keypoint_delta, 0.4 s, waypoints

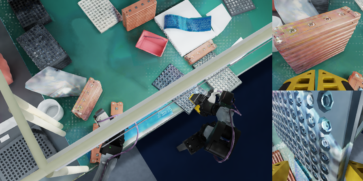R 309 1326 339, -61 66 43, 49 75 -45, 65. L -177 1192 238, -55 42 72, 80 2 60, 0. Camera 1349, 0 96 29, 100 0 0

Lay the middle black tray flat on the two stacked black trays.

R507461509515495505473452545 L500500500
